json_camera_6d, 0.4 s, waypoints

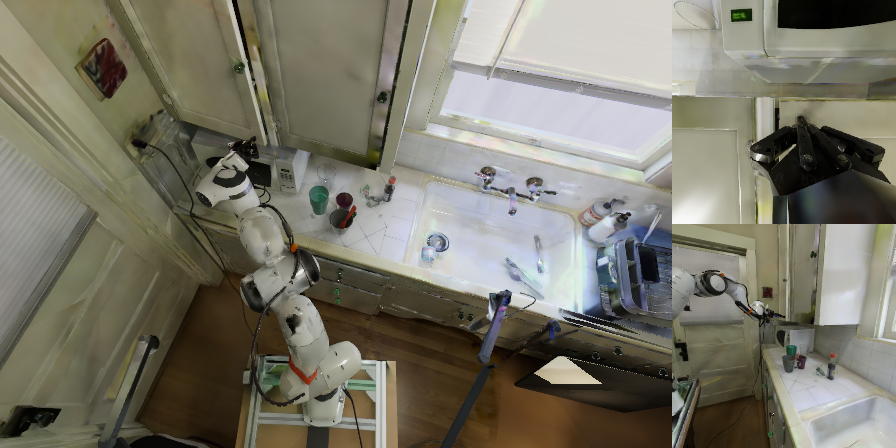R -319 -324 1397, 33 -72 61, -94 -31 15, 0. Camera 1493, 1 -45 -89
{"arm": {"position": [-0.319, -0.324, 1.397], "rotation": [-0.084, 0.625, 0.776, -0.939, -0.309, 0.148], "gripper": 0.000}}

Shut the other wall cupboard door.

{"arm": {"position": [-0.313, -0.356, 1.413], "rotation": [-0.077, 0.618, 0.783, -0.942, -0.302, 0.145], "gripper": 0.000}}
